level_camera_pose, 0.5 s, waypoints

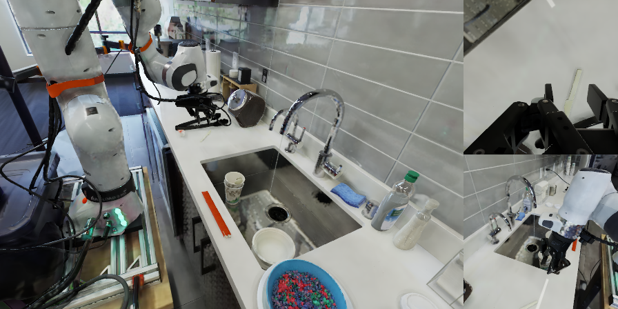R -102 454 944, 12 96 26, -97 6 22, 42. Camera 774, 3 55 83, 100 -5 0
R474613486512596526403506522042

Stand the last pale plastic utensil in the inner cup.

R469628502513591540404501529042
